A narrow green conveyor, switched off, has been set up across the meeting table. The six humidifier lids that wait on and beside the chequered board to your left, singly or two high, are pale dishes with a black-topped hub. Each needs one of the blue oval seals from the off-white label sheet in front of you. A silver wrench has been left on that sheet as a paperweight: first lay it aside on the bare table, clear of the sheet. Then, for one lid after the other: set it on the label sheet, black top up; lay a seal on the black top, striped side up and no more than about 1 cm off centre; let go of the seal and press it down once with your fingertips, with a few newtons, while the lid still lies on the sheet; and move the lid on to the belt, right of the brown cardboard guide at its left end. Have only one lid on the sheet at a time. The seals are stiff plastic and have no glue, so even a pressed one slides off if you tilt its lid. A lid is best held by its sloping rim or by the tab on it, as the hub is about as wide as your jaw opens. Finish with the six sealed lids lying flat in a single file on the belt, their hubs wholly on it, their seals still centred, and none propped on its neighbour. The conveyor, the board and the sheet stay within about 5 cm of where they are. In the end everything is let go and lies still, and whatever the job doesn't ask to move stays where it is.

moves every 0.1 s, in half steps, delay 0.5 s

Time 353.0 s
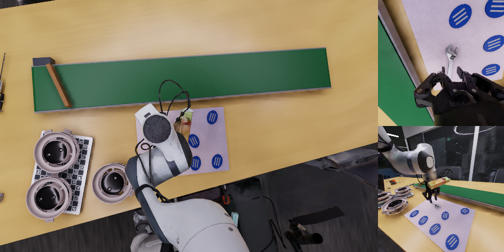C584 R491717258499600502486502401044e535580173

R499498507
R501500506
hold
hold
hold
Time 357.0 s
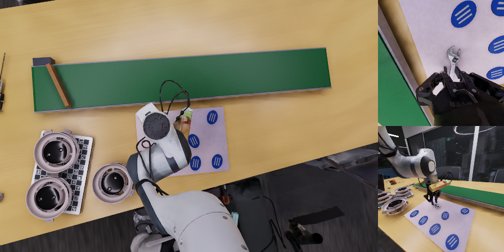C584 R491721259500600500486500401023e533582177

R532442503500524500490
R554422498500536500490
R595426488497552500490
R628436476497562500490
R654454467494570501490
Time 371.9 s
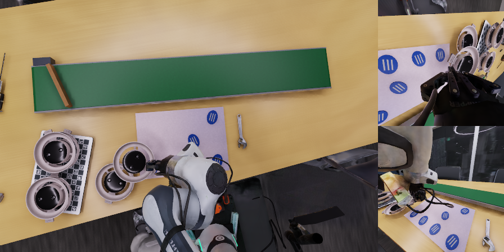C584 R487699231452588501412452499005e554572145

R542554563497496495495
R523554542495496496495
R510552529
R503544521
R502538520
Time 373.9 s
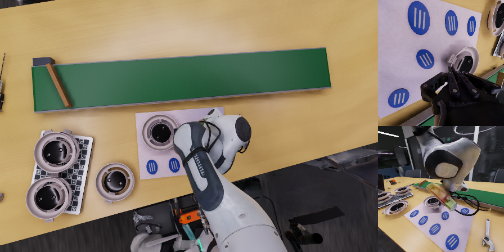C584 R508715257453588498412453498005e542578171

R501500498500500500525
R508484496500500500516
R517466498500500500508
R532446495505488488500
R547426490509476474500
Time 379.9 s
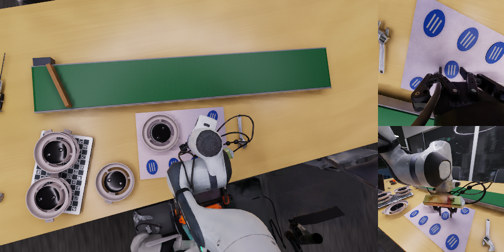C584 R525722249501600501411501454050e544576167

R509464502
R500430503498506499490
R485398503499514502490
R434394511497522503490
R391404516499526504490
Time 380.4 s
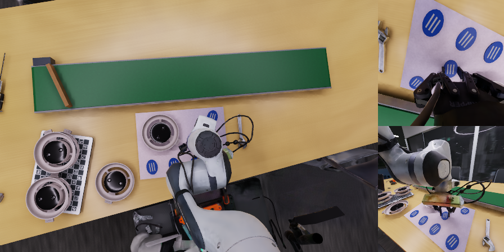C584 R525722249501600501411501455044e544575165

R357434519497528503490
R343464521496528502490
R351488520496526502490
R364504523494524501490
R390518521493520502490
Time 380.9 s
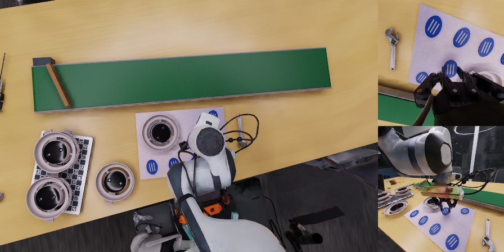C584 R522710251501600501407501464044e546574162

R409526516493518502490
R437528510493514502490
R454528506493508502490
R465522502495504503490
R467516502496502505490
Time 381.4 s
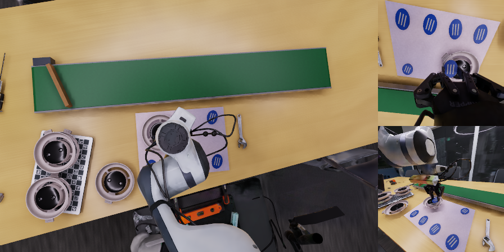C584 R501706255501600503403502478044e542575163

R467506502498502506490
R467500502499502507490
R467496502499502507490
R467496502501500506490
R467496502
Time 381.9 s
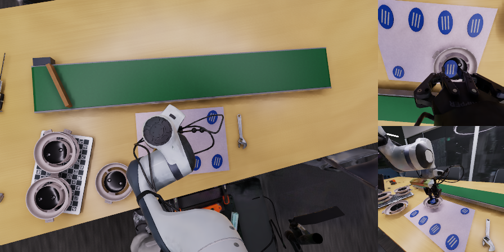C584 R495712256503600500401503484044e535578169

R467496502
R473496501
R482498500
R492498501
hold
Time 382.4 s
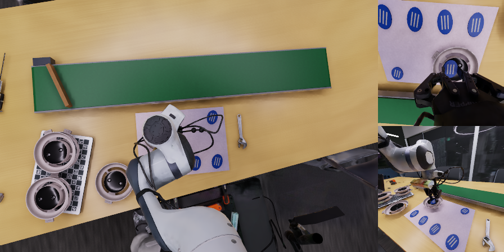C584 R495713256503600500401503485044e535579170

hold
hold
hold
R503500500500500500526
R503500500500500500526
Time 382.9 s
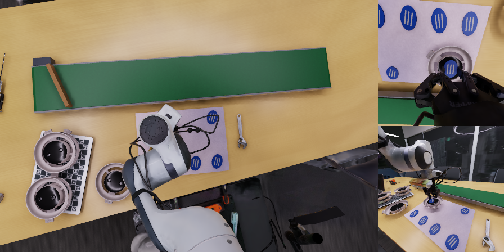C584 R491713256500600500401500485044e534579170

R503500500500500500526
R503500500500500500520
R503500500500500500511
hold
hold
hold
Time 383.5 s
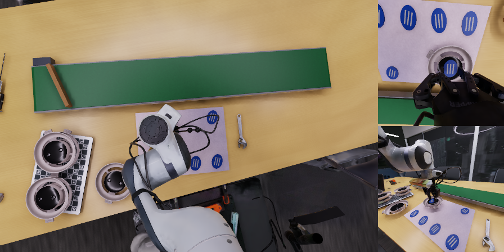C584 R491713256500600500401500485054e534579170

R500492503502500501460
R496482505503500503460
R496482505503500503460
R497482503500500503460
R498490499499500502460
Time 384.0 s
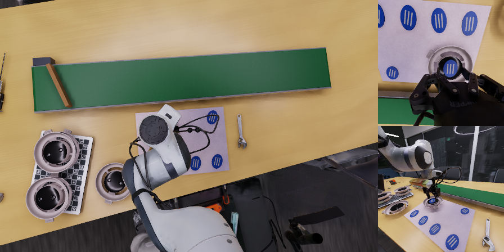C584 R491713256500600500401500485070e534579170

R501496496499500502460
R504502493498498499469
R506508492497498497479
R508512491497498497488
R509516489
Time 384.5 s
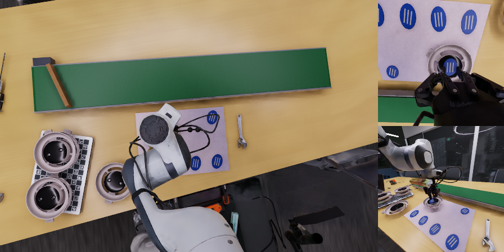C584 R490712257500600501401500485035e534579170

R509512489
R508510491
R508510491
R508510491
R508510491
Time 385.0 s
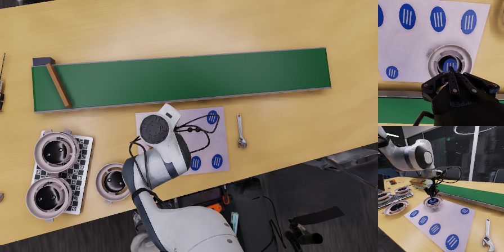C584 R490712257500600501401500486000e534579170

R508510491
R508510491
R508510491
R503492497500498500532
R497476503503498503532
R506462502502502510530
R516448503500504518521
R544448500497508532512
R571454499497510542500
R592462495496512549500
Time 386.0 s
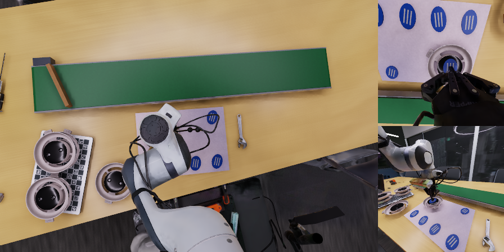C584 R490713257500600501401500485006e534579170

R599470493499514551500
R582490492499514551500
R560506490499512548500
R520520488498506534500
R489530491498502522500
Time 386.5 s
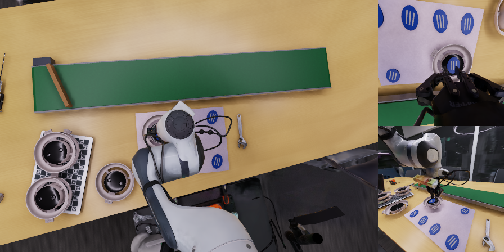C584 R496709258484599498402484490032e539577168

R468528497498498512500
R463526501498496506500
R469512506
R477500512
R482492516
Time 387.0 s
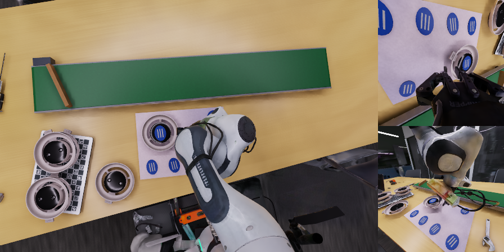C584 R512711257457590500410457499031e545576168

R483488517
R484488516
R487490513
R491494508
R496498502
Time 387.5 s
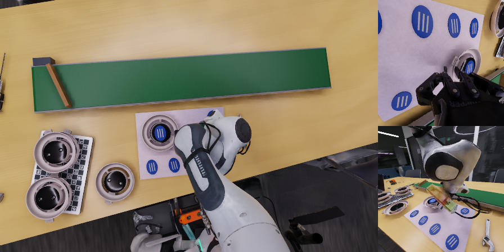C584 R509717255455589497411455499031e543578171

hold
hold
hold
hold
hold
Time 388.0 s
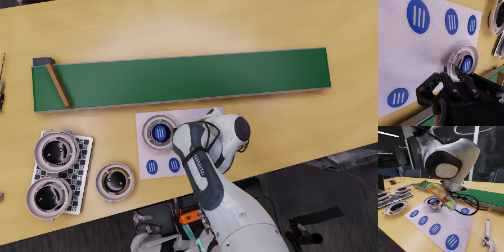C584 R507715257454589499411454498031e543578171

R500498500500502500468
R500500500500502500468
R500498500500500500470
R500498500500500500480
R501500498500500500489
R500500500500500500494
R500480500500500500494
R500462500500500500495
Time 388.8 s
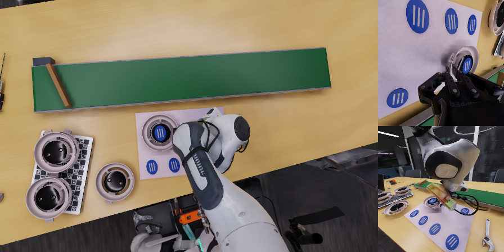C584 R507715257454589499411454498015e543578172

R499428502
R497398500
R469380519
R442376535
R406406560
R380444580
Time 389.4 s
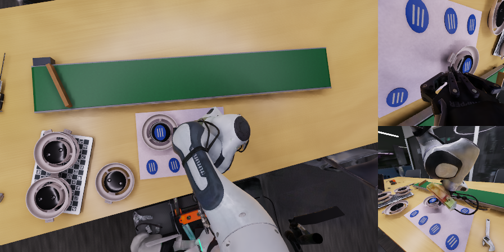C584 R507714258454589499411454498005e543577170

R363478594
R358504606495500493495
R358516616495500493495
R358518622495500493495
R367514621495500493495
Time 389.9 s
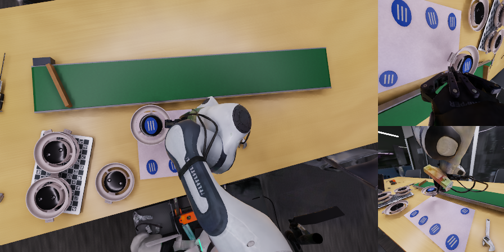C584 R497695265452588500413452498005e545576166

R373510616497500495495
R388508605497502495495
R400510596497502495495
R419516579497502495495
R435524566
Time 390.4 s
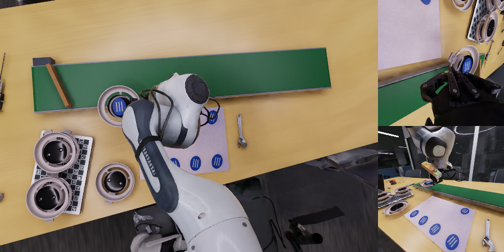C584 R469693281452587500413452498005e533584179

R459532547
R476536532
R488534521
R493530515
R495524512
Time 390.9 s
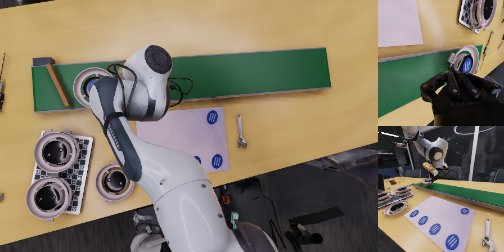C584 R449695296452587499413452498005e523597192

R495520512
R497512513
R499506514
R501502514
R501502514
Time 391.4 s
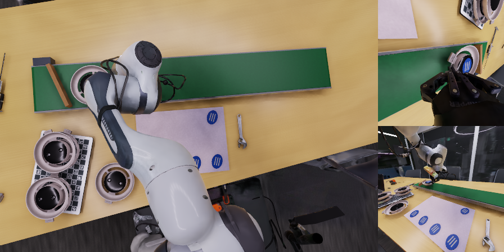C584 R444702299452588498412452498005e519604197

R503502513
R501502511
R502502510
R502502507
R503502505
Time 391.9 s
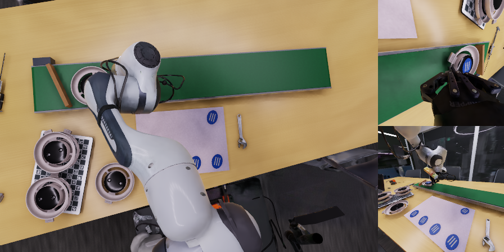C584 R444703299453588497412452498005e518605197

R503502503
hold
hold
hold
hold
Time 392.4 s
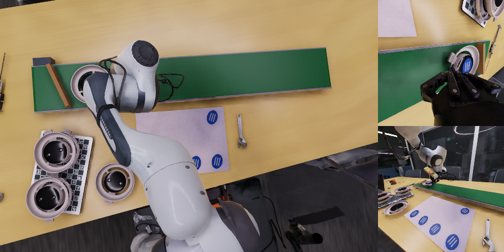C584 R444703301454589498411454499005e518606198

R501502498500500500535
R501502498500500500535
R501500498500500500533
R503500497500498500525
R511478496500498500516
R518458497500498500507
R537430484
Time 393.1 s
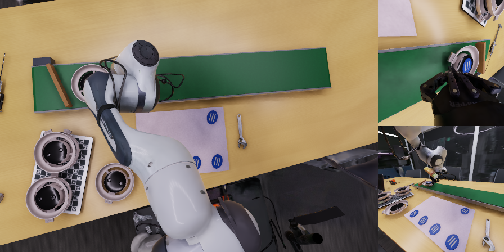C584 R444704301454589499411454499011e518606198

R552406468
R566412414
R575428362494498501500
R577454315494496498500
R575474290496496499500
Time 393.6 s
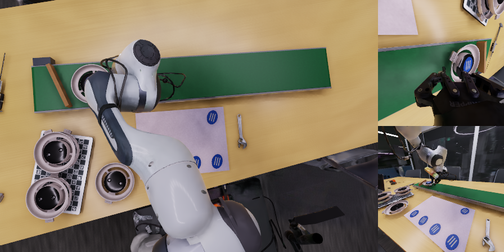C584 R445702302454589500411454499040e519605197

R572486277
R570492273
R572494274
R574492278
R574490281503496505500
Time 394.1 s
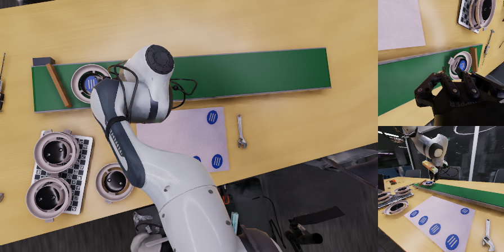C584 R454691291454589500411454501040e526592187

R573488286503498505500
R572488287503498505500
R569490287502498507500
R551514303502500507500
R534540318502502507500
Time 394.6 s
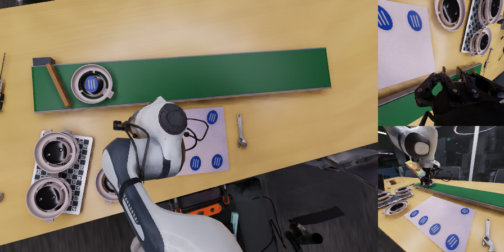C584 R464691257456590498410456500040e538577164

R506568367502504507500
R485588415
R477586455
R476582482
R484560497
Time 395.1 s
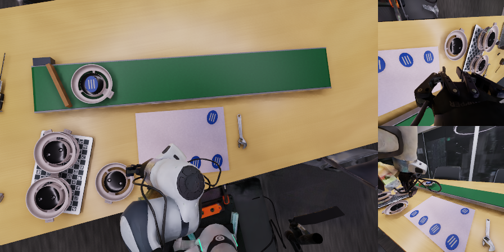C584 R473692223456590498410456497040e552571141

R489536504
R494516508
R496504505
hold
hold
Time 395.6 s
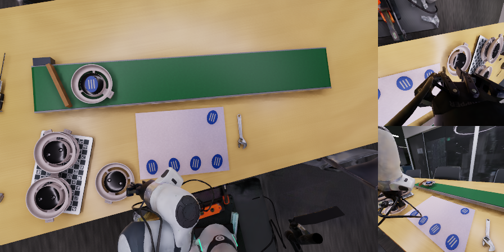C584 R470705208454589499411454499040e552571140

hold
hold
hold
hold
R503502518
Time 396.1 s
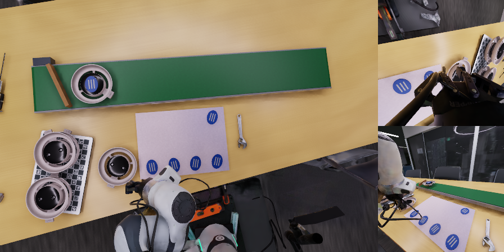C584 R469708209455589499411455499040e548571144

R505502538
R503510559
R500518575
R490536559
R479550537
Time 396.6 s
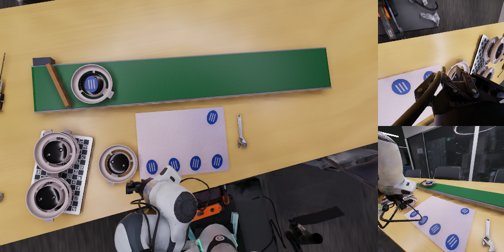C584 R469708209453588499412453498040e548572145

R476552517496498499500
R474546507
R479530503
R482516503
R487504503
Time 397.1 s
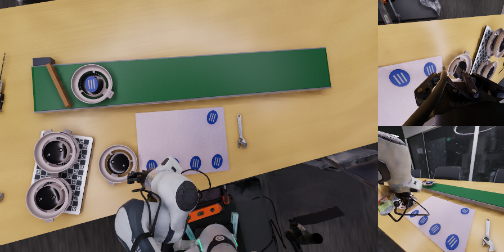C584 R470709218453588501412453498040e544572150

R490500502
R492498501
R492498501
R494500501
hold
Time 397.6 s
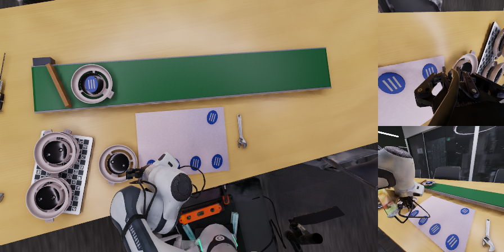C584 R467716220454589499411454498040e537574156

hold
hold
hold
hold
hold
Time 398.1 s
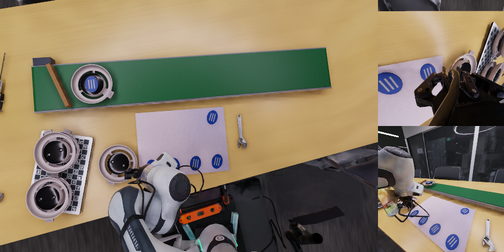C584 R466716219453589499412453498040e537574156

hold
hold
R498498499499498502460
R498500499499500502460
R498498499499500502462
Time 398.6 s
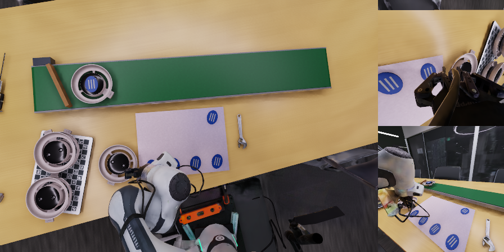C584 R466716220454589500411454498040e536574156

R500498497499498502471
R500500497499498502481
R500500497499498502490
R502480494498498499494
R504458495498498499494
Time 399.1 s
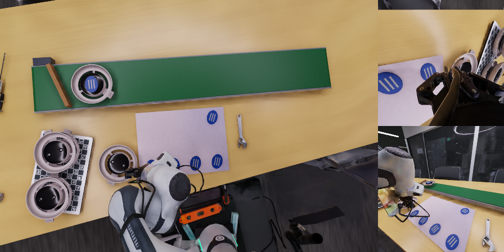C584 R466716220454589500411454498024e536574157

R531438510497498500494
R556424523
R601432544
R633444558
R653460566
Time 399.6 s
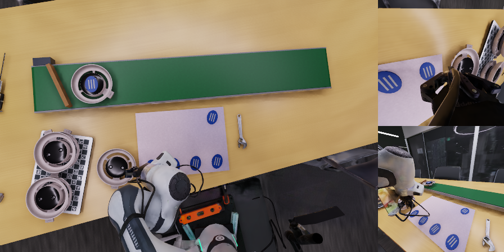C584 R466715221453589500412453498005e537574156

R660472570
R659478571
R654480575
R643480579
R636482581
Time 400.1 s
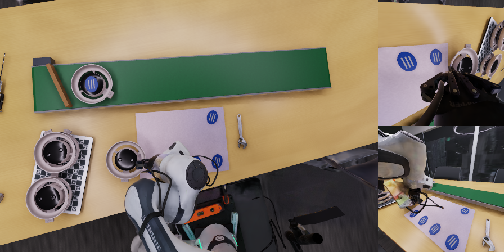C584 R479707231454589500411454498005e545573153

R621494576
R610504570497496497495
R588522557495494496495
R570534544497494495495
R541542529495494496495
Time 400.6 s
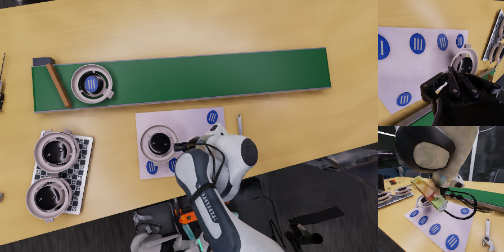C584 R510704246452588501412452499005e552573155

R520544517495494496495
R502538510
R496532507
R496524507
R494520508
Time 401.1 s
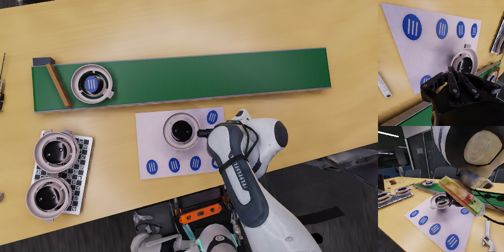C584 R529706257453588501412453499005e552575163

R495510509
R495504509
R495502506
R495502506
R495502506
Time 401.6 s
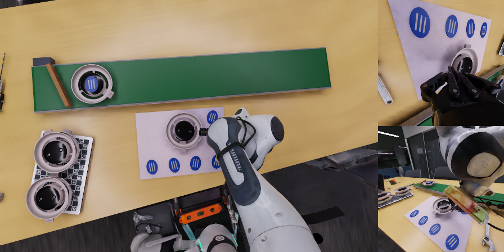C584 R531714257454589498411454498005e549577170

R495502506
R495502506
R496502505
R496500505
hold
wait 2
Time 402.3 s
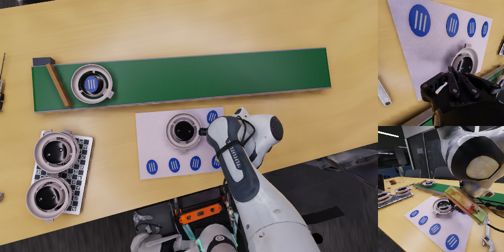C584 R531715258453589498412453498005e548577171

hold
R500498500500502500535
R501498498500502500535
R501498498500502500534
R504498498500500500525
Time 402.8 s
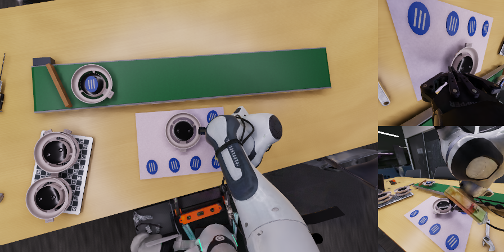C584 R530715258454589498411454498005e548578172

R513482497500500500516
R520468498500500500507
R536444504499506489500
R549426507499508479500
R555428537498516462500
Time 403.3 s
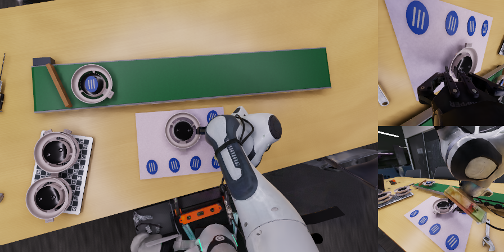C584 R530715259453588498412453498032e548578172

R559440567499522450500
R554484586499526442500
R547526593498528439500
R535564570498522449500
R528590551497518456500
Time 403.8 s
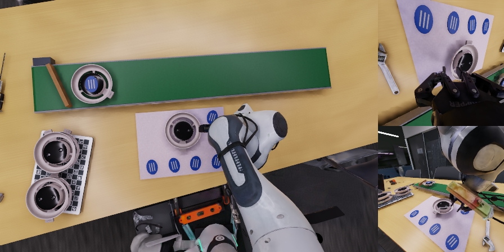C584 R535710261459591499409459500040e549577170

R524590530499512470500
R522576518498506480500
R521544512499504489500
R518518510501502493500
R514502509
